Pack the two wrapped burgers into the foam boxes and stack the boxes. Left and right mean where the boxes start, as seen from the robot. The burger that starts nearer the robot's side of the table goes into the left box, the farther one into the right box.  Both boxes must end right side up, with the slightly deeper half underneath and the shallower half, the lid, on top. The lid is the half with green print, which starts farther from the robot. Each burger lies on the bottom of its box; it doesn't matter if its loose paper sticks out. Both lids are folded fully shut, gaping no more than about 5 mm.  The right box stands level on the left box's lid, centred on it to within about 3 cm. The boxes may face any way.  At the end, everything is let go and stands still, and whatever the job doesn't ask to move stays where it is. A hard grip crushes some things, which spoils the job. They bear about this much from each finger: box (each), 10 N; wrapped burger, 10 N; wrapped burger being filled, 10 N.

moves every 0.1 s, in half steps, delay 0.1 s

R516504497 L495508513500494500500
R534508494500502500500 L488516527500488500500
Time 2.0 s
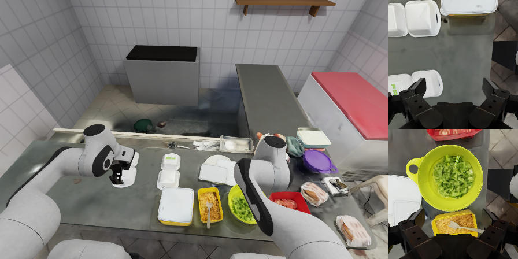C546 R566698341500600499489499401085e555612223 L413694355502600503493503400085e403612235

R561516490500504500500 L478530551500476500500
R585522486500506500500 L470542569498466501500
R599528482 L464550580498460501500
R603534482501506497500 L463554587496456502500
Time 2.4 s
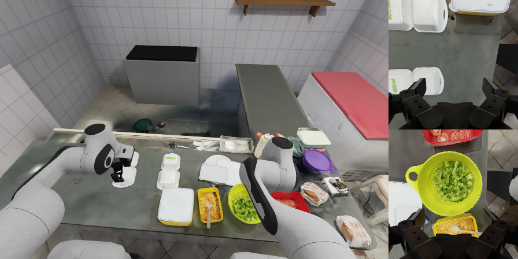C546 R573698340499600499486499401085e554612223 L410697361502600504503504400085e404610240

R603536482501506497500 L464554589496454502500
R601538483499506498500 L465552591496452502500
R600538486498504496500 L466552590496450502500
R600536486498504496500 L466550590498448501500
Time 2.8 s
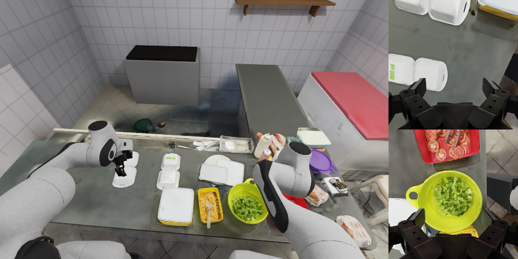C546 R587701337498600500481499402085e553612225 L405704372501600503525503403085e406605255

R600536486498506496500 L466552590498446501500
R602536485499506498500 L466552590498446501500
R603534487499506498500 L466552590498444501500
R606532488498506496500 L466552590498444501500
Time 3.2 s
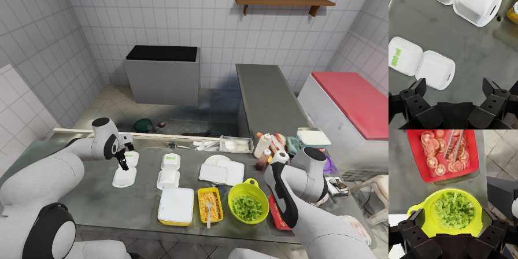C546 R601706334498600500476500403085e554610228 L400711383501600503550502413085e406604270

R606530490498506496500 L466552590498444501500
R608530489497506497500 L466554590496444502500
R608530489497508497500 L466554590496444502500
R610532488497508497500 L465554591498444501500
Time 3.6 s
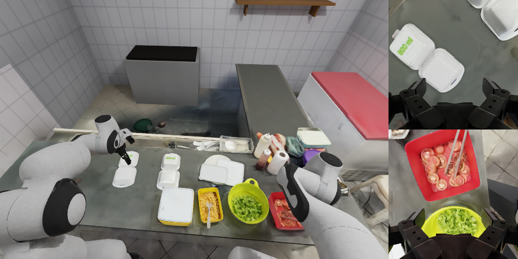C546 R614709332498600501471501404085e556608234 L396717394501600502572501430085e405605285

R610532488497508497500 L464554594498446501500
R609534486496506495500 L463556592499446503500
R611534486496506495500 L461556593499446503500
R611534486494506496500 L461556593499446503500
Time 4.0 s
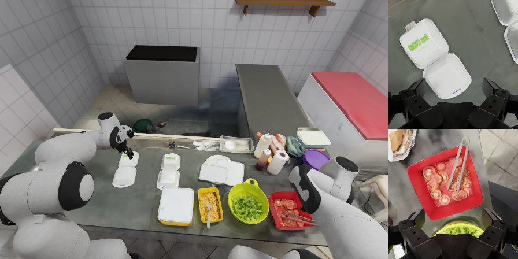C546 R628712330498600502465501406085e560606241 L391724406501600501588500452085e403609299

R611534486495508498500 L458556591498448501500
R611532486495508498500 L456556592498450501500
R610534488497508497500 L459556593498452501500
R607534492497508499500 L461556593498452501500
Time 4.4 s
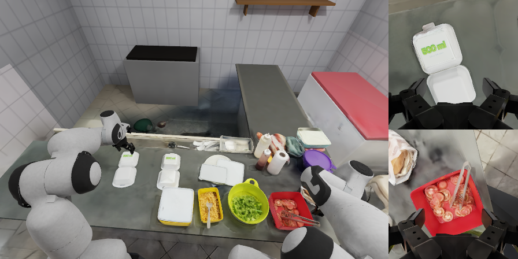C546 R643716327500600500461500408085e565605250 L386731417500600500597500476085e400615311

R605536492498508501500 L465556591498454501500
R605538492498508501500 L466556590499456498500
R607538492498508501500 L468556589497466499500
R609540491497508499500 L468556589497476499500
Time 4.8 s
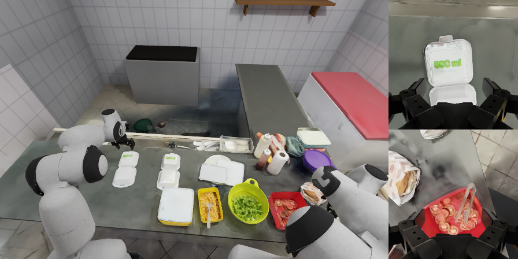C546 R656719324500600500456500410085e570605260 L380738429500600501600500497085e399623322

R611540490497508499500 L480542567497486499500
R611542490497508499500 L490528543497492499500
R610544488497508499500 L497514523497494497500
R610544488497508499500 L500504511497496497500
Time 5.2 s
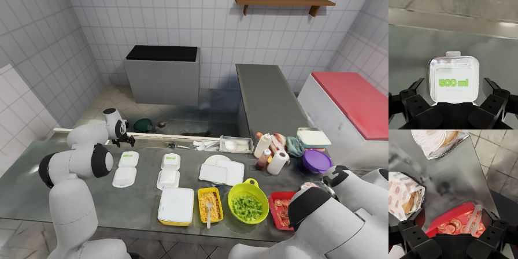C546 R670723322499600501451500413085e577607271 L377744438500600501600500503085e397631330

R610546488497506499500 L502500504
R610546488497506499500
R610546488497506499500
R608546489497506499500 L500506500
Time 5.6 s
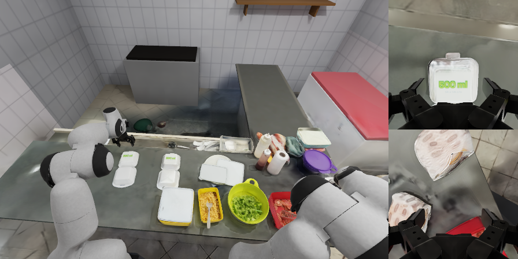C546 R684728320500600501447501415085e584611281 L377743439501600501600499504085e397632331

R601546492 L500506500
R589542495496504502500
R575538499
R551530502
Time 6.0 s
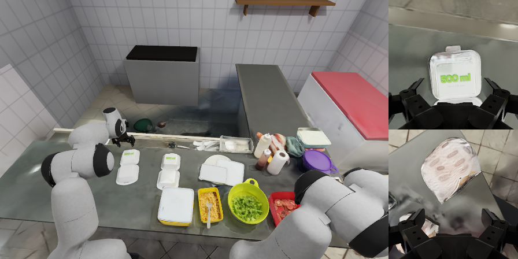C546 R697732317502600500444501417085e592618289 L377744439501600500600499505085e397632332

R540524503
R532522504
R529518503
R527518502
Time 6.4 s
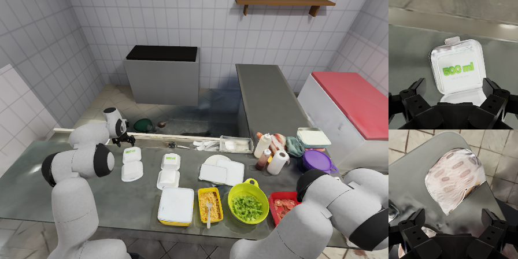C546 R704735317502600499443500418085e597622292 L377744439501600500600499505085e397632332

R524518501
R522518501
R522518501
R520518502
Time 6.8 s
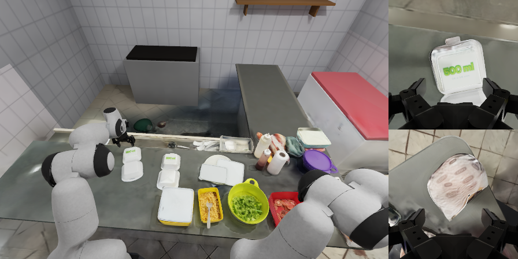C546 R707736317502600499443500418085e600624293 L377744439501600500600499505085e397632332

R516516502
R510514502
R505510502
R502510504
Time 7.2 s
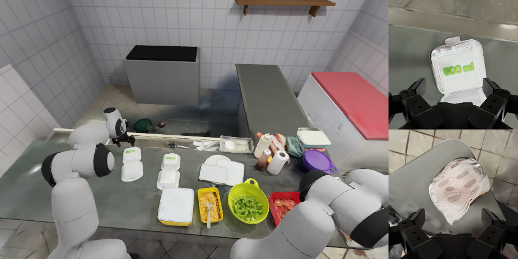C546 R709737316502600498443500418085e601626294 L377744439501600500600499505085e397632332

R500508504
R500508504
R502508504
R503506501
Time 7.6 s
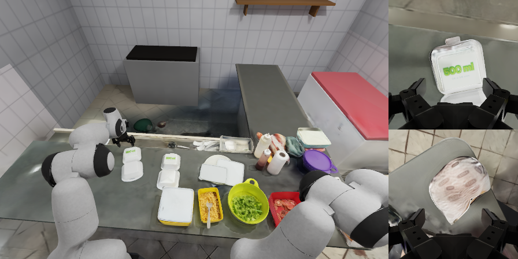C546 R709737317501600499444500417085e602626294 L377744439501600500600499505085e397632332

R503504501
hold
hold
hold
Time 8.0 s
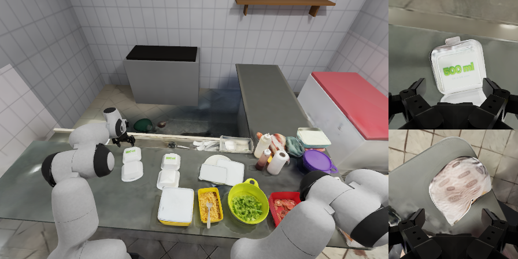C546 R709738317500600499444499417085e603627295 L377744439501600500600499505085e397632332

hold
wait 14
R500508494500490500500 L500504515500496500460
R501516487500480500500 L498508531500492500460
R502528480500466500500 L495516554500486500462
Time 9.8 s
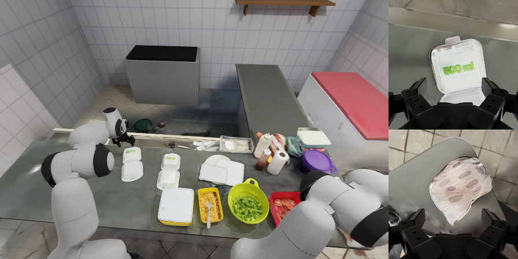C546 R709738317500600499446499416085e603627294 L377744439501600500600499505078e397633332

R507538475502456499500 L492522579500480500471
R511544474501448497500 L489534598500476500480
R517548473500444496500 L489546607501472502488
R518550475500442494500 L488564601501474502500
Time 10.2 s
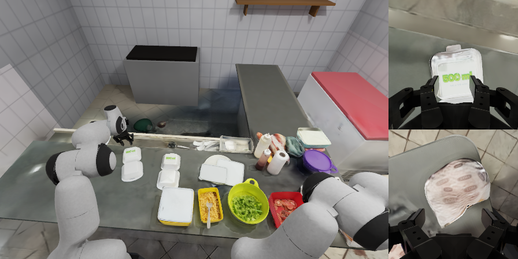C546 R709742314498600500464500407085e605627293 L377744445502600500599498514046e397637336

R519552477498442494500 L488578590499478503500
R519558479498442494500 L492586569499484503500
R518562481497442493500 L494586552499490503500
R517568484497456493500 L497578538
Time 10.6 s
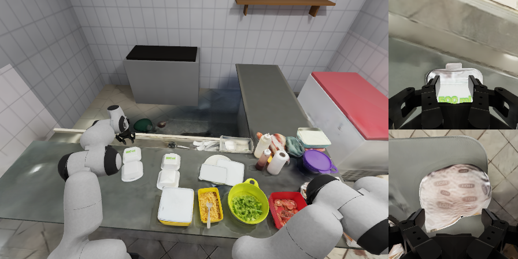C546 R709748311497600502491501400085e608629291 L376753454502600499597498524044e396649343

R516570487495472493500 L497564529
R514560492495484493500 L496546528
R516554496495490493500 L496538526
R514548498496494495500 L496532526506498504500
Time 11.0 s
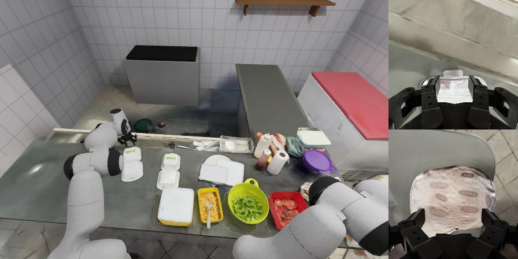C546 R709756309498600501504501400085e611632291 L376761454502600498597498525044e396655346

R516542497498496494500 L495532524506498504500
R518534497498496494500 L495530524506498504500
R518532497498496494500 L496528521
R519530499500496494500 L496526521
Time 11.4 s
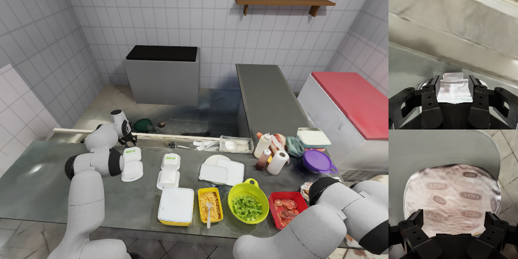C546 R709760309497600500505500400085e612634292 L376763455502600498597498525044e396657346

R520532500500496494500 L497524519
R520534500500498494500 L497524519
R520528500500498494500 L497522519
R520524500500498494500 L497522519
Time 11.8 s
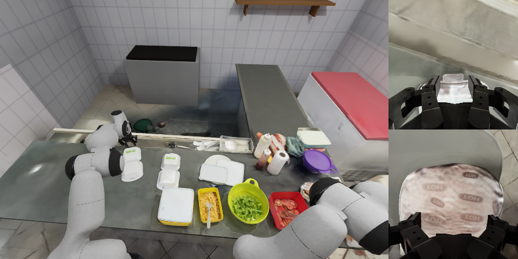C546 R709763309497600500506500400085e613635292 L376764455502600498597498525044e396657346

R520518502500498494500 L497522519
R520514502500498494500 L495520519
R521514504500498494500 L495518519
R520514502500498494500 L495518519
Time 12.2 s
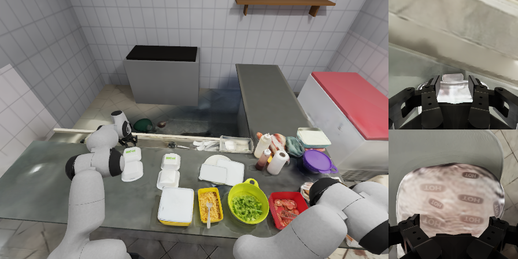C546 R709764309498600500506500400085e614636293 L376765455502600499597499525044e396658347

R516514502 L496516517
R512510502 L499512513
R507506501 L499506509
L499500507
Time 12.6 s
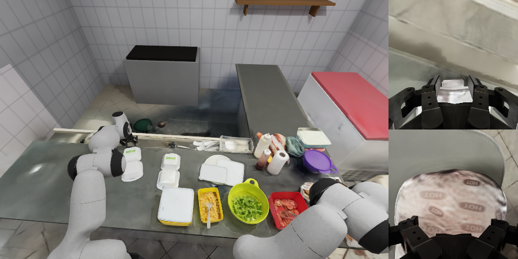C546 R711765309500600499507499400085e614637293 L376767457501600500597499526044e396660347

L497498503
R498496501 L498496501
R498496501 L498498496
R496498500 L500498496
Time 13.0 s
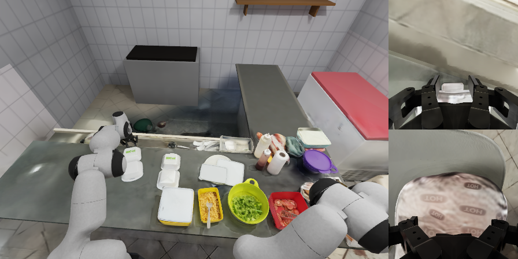C546 R712766309500600499507499400085e615638293 L375767458500600501597500526044e396661348

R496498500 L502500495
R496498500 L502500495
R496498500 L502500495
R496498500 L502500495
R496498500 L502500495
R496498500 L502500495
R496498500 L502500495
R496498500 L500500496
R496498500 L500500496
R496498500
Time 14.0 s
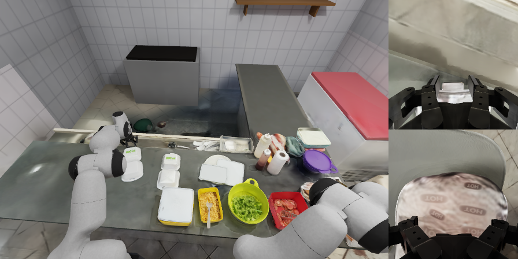C546 R712766309500600500507499400085e615638293 L375767457500600500597500526044e396661348

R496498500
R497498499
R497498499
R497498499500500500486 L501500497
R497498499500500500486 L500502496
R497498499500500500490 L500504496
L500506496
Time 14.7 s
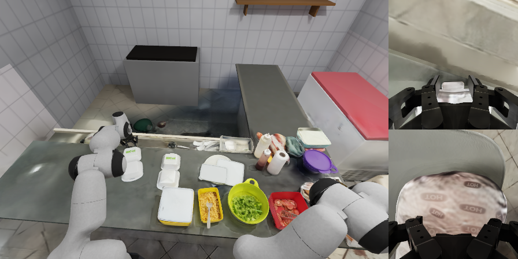C546 R711765309500600500507500400072e615637293 L375768457500600500597500526044e396661348

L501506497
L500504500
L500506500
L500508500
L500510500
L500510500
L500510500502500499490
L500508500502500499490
